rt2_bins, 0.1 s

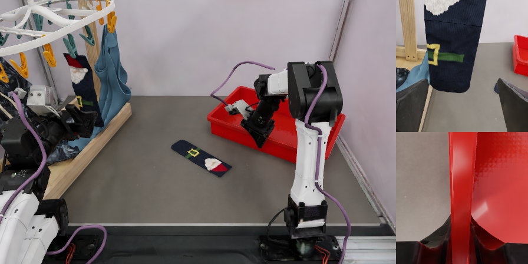R 389 -262 40, 24 20 -95, 86 -51 10, 12. L 229 263 267, 95 -24 20, -27 -95 13, 79. Camera -462 -50 712, 81 0 -59, 0 -100 0

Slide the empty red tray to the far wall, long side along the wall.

0 136 120 128 129 129 148 255 128 128 128 128 128 128 34
